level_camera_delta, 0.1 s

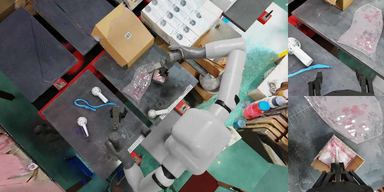R 109 1278 431, -22 97 -9, -37 0 93, 9. L -168 1247 183, -1 63 77, 100 3 -1, 72. Camera 1357, 0 98 21, 100 0 0

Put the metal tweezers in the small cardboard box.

R500500500500500500496 L595509517492535503500
